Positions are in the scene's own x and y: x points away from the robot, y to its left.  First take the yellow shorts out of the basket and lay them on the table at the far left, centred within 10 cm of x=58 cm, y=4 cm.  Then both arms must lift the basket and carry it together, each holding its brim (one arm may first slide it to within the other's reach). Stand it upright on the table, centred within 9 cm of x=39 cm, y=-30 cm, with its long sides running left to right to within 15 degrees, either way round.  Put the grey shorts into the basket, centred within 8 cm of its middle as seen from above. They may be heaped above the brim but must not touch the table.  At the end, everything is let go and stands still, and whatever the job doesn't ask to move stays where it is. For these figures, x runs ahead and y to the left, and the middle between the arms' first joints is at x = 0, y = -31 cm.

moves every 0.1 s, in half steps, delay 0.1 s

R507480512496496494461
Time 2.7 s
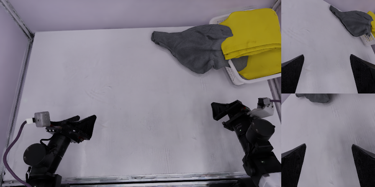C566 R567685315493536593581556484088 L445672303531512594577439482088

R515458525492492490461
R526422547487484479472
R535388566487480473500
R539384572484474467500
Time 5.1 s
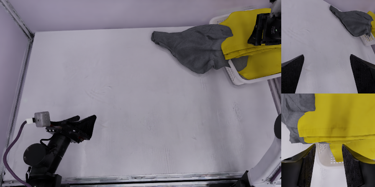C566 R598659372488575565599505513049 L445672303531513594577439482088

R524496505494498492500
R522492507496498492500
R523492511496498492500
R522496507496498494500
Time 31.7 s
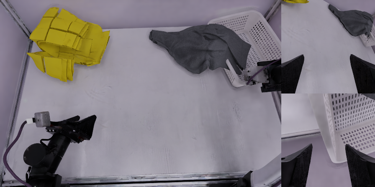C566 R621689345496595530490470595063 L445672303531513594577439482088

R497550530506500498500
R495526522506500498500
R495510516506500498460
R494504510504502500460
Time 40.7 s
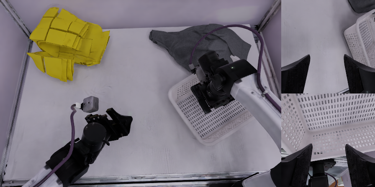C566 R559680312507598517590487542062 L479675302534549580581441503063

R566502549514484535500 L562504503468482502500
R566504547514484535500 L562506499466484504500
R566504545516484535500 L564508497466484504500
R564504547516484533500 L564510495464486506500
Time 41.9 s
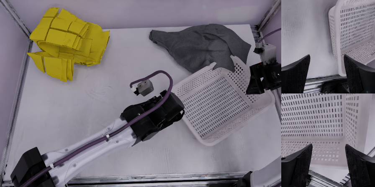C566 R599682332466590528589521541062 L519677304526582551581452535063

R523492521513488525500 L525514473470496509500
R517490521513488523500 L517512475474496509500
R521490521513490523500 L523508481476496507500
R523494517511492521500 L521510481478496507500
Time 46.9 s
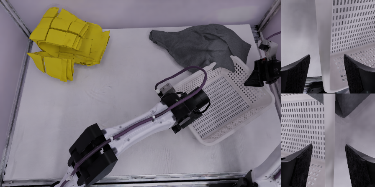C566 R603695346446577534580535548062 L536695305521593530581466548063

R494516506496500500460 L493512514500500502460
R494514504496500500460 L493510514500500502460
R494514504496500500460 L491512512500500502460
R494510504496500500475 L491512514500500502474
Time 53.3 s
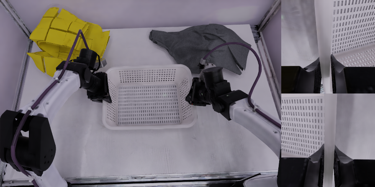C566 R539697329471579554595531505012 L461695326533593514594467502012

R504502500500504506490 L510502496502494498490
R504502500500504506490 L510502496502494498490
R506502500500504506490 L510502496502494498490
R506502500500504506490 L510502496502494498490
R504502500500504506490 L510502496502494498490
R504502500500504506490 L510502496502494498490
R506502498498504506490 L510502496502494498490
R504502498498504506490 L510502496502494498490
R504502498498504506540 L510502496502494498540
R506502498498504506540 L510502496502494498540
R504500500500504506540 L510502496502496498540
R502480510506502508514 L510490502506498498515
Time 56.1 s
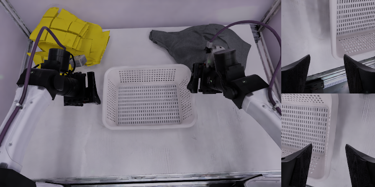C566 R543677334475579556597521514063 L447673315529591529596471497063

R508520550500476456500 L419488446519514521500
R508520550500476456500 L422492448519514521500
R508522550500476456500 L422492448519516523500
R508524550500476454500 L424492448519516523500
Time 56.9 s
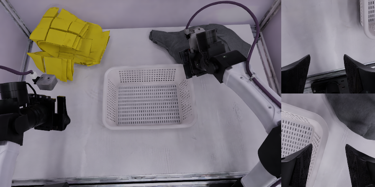C566 R543678353488581558594490533063 L424665298514585551599492486063

R507522558500476450500 L462500464508518510500
R505522568501472446500 L487506483500518504500
R505522572501470444500 L504514498494516498500
R505526562501472446500 L506518502492512496500
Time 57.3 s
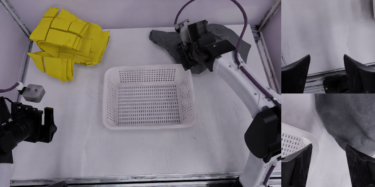C566 R543678365496579561586472542063 L417663292509581557598502482063

R510524547498476452500 L506518502492508494500
R509520526496484462500 L506518502492506494500
R505516522496486466500 L504516502492504494500
R503516518495488470500 L502508500496502496500
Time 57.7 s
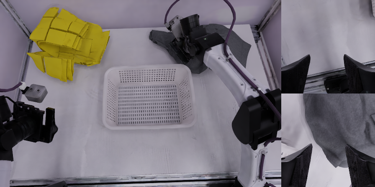C566 R543680374503577563576457549063 L418664292512583555598500478063

R501520518495488472500
R501524512495490474500
R502526510493490476500
R502522510495490476500
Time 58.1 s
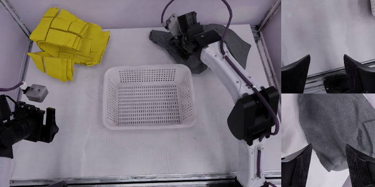C566 R544680378506576565570451552063 L418665292514583554597499478063

R497520512495492478500
R500522510495492478500
R498520506495494480500
R498522498493494484500
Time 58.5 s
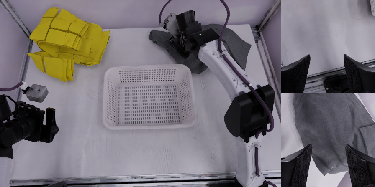C566 R544680381507575566566447553063 L418665292514583554597498477063

R498522494493496486500
R496520492493498488500
R496520492493498488500
R496520492493498488500
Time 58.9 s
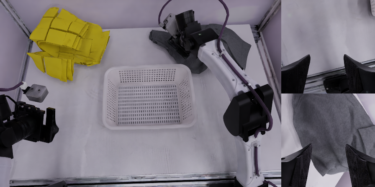C566 R544680381508575566564446554063 L418665292514583554597498477063

R496522492494498490500
R500518492494500492500
R504508496
R506504498
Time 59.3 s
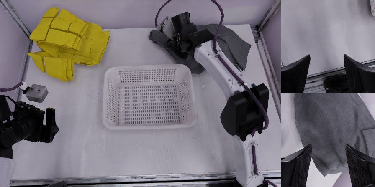C566 R543682380511576564561444556063 L418665292514583554597499477063

hold
R500496502
R500494504
R500496504
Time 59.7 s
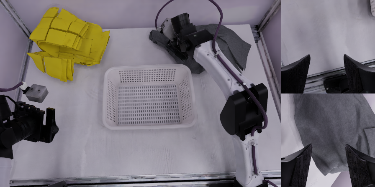C566 R544683380512577563560444557063 L418665292514583554597499477063

hold
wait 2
R491514512
R483528523498498502500
R476546533496498500500
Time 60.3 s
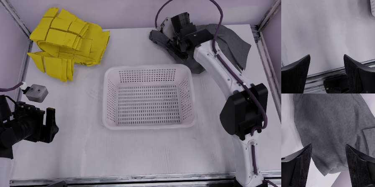C566 R543683381512576564561444556063 L418665292514583554597499477063

R476556531492498498500
R479556519490498498500
R484538507490498498500
R488528497494498500500
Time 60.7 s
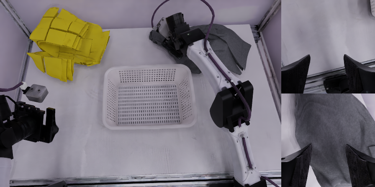C566 R540691387512577562560444557063 L418665292514583554597499477063

R490522496
R492524496
R492522496
R492522496
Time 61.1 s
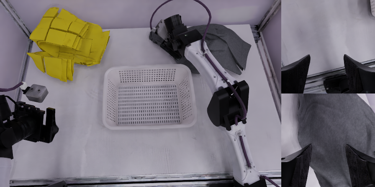C566 R540694388513578561560445558063 L418665292514583554597499477063

R492526496
R494528496
R496528494
R498526494
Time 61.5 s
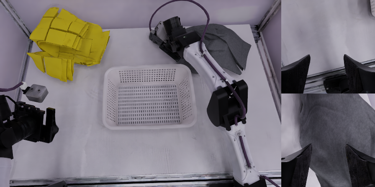C566 R539696388512578562560444558063 L418665292514583554597499478063

R500522492
R500518490
R503514488494500500460
R503514488494500500460
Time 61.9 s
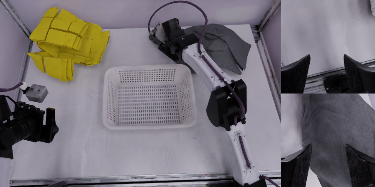C566 R538697388512577563559444557058 L418665292514583554597499478063

R503514486494500500460
R497524478488496501473
R499522480488498501478
R501516482490498502489
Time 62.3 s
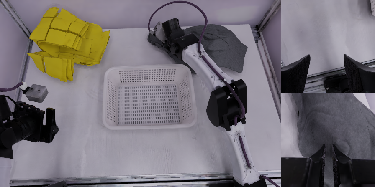C566 R538697389512576564559443556010 L418665292513583554597499478063

R503512484492500500489
R503512484492500500489
R503510488494500500490
R503510488494500500490
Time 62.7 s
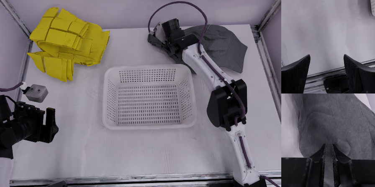C566 R538697389512576564559443557011 L418665292513583554597499478063

R502510490494500500490
R500510492
R502510492
R502510494
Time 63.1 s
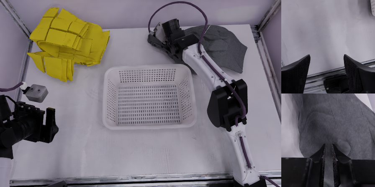C566 R538697388512576563560443557011 L418665292513583554597499478063

R502510494
R502508494
R500508494
R500508494
R500508496
R500508496
R500508496
R500508498
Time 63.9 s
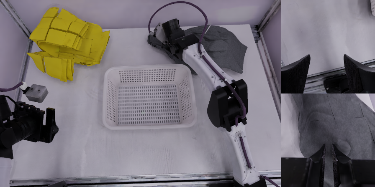C566 R538697388512577563560444558011 L418665292513583554597499478063

R500508500
R500506500
R500506500
R500506500
R500506500
R500506500
R500506500
R500506500
R500506500
R500506500
R500494498
R500480494
R500462490
R501442484
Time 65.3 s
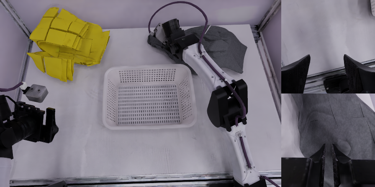C566 R538697387512577562559444558010 L418665292513583554597499478063

R501414476502498502490
R501388476508498502490
R499350474518494505490
R498354490524494505490
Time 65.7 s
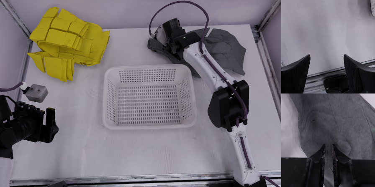C566 R539697381512583554558450564010 L418665292513583554597499478063

R496320496536492506490
R489326521544494508490
R488336537548496508490
R486346549550498508490
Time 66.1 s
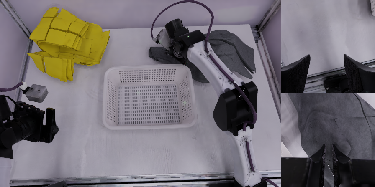C566 R541692373511587547557455569010 L418665292513583554597499478063

R487360555550498506490
R489362556550498506490
R489360558550500506490
R489364558550500506490
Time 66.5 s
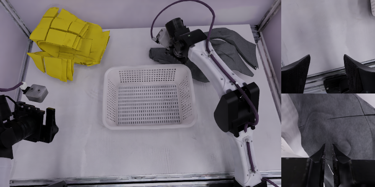C566 R540690372510587548556455570010 L418665292513583554597499478063

R490334542552498509490
R490356538546498510490
R493350518542496510490
R492358504536494510490
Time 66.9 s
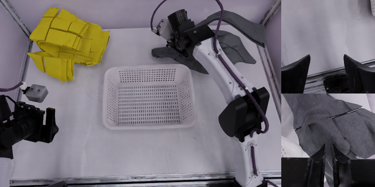C566 R540674374508580559555447565009 L418665292513583554597499478063

R490362492532490508490
R473366473530488509490
R458366460530486509490
R438394457525486511490
